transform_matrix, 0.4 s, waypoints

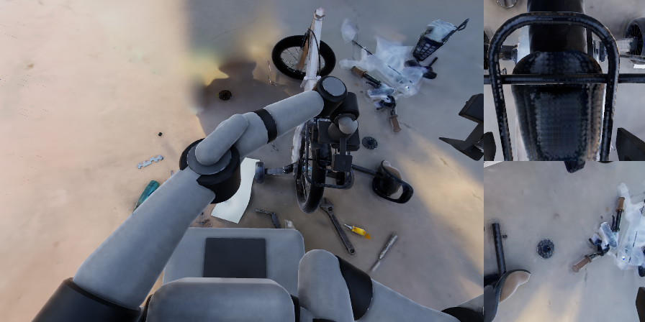R 380 -531 532, 69 11 -71, 68 -44 59, 89. L 397 -282 382, 5 -1 -100, 10 100 0, 73. Camera 89 -34 933, 43 1 -90, 0 -100 -1
right matrix: 0.248 0.675 0.695 0.380 0.892 -0.440 0.109 -0.531 0.379 0.592 -0.711 0.532; gripper: 0.089
left matrix: -0.994 0.098 0.048 0.397 0.098 0.995 -0.009 -0.282 -0.049 -0.004 -0.999 0.382; gripper: 0.073

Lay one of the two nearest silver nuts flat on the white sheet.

right matrix: 0.237 0.684 0.690 0.380 0.897 -0.427 0.116 -0.531 0.374 0.591 -0.715 0.533
left matrix: -0.994 0.093 0.053 0.397 0.093 0.996 0.006 -0.272 -0.052 0.011 -0.999 0.432; gripper: 0.072
